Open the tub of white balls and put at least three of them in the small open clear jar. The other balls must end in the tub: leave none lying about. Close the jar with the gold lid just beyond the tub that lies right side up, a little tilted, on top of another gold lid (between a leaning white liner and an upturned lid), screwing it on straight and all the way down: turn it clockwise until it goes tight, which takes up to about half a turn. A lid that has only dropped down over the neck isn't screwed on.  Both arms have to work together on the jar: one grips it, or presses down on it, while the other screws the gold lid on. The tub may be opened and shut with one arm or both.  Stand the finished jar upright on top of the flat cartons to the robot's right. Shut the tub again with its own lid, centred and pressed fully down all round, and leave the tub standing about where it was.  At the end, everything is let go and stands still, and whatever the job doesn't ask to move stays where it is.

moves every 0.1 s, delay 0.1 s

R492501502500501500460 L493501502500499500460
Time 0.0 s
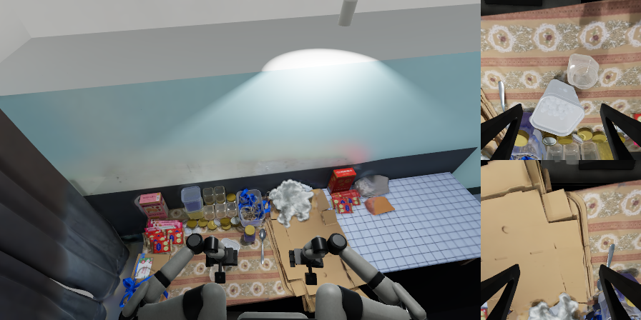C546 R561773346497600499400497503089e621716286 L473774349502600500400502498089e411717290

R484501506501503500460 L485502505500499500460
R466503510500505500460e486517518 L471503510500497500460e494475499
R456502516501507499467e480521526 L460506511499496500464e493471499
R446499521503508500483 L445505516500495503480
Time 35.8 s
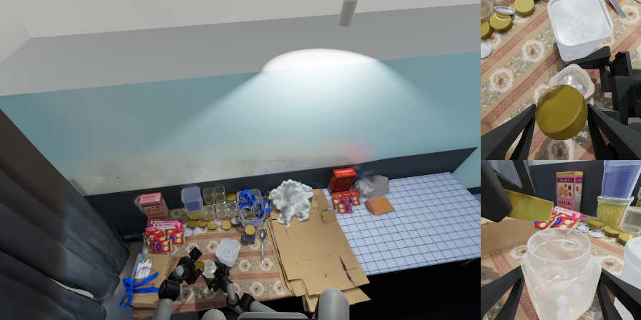C546 R450801355424508564565501576076e554766282 L443784351541580545575500433057e425740242

R498498497
R497498497
R499499499
R500499500
hold
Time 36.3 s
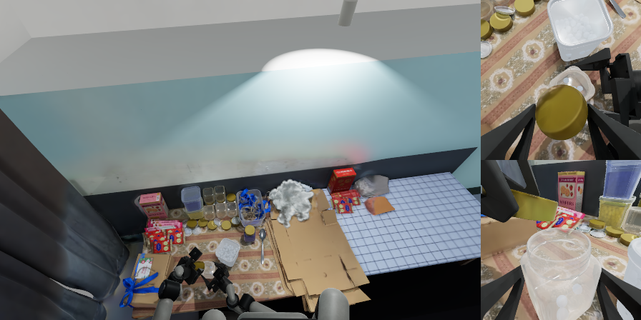C546 R450801354423508564564501577076e554766282 L443784351541580545575500433057e426740242

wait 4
L502501501504504499490
L503502501509508497490
L505506500515513493490
L506511497519516491490
L507511497520517491490e522520492
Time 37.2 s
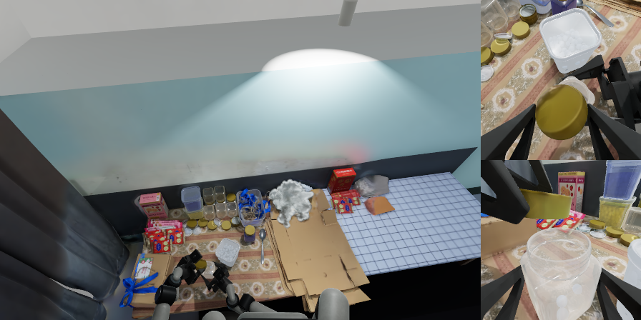C546 R450801354423508564564501577076e554766282 L446784352553568550563508423057e428742239

L506508499520516491490
L505502505516511494490
L505501507510507497490e509515510
L508500507505503499490e513515508
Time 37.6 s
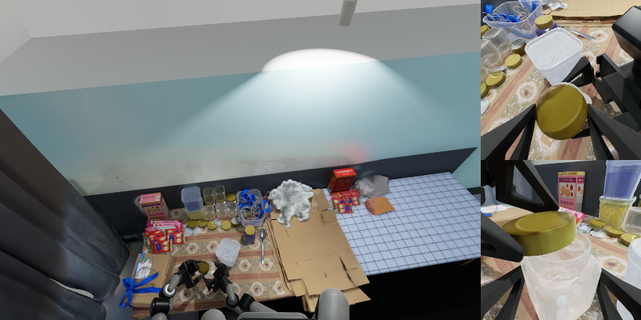C546 R450801354423508564564501577075e554766282 L449788351570549551549519415057e433747238

L506499507
L503501504498500505490
L502502503495500510490
L501502502495500512490e504503501
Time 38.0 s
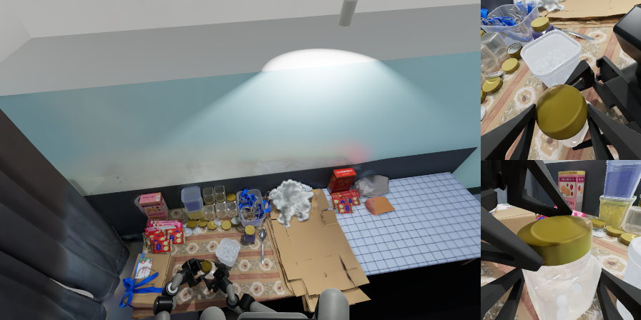C546 R450801354423508564564501577075e554766282 L452790353570552550547520414057e436751240

L500500502496500511490e507506501
L499499501498500505514
L499498501500500501510
L499498501501500500507
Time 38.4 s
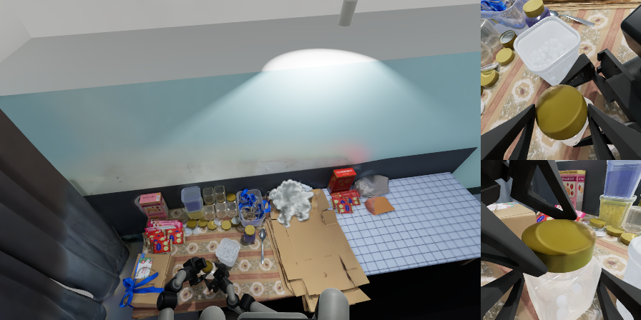C546 R450801354423508564564500577075e554766282 L452791353563562547544521413063e437751240

L499498501
L499498501
L499498501
L498499501496493502500
L498500501492486503500
L500500501485475505500
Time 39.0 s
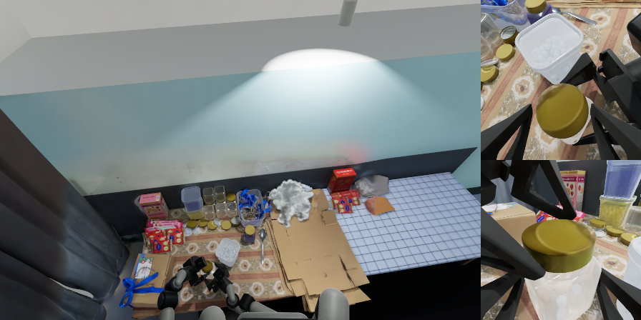C546 R450801354423508564564501577075e554766282 L452790354560564548549518415066e436750240

L499503499478465506500
L501501500477465507500
L502508497471463510500e420430573
R500502499 L502510493473470511500e451458567
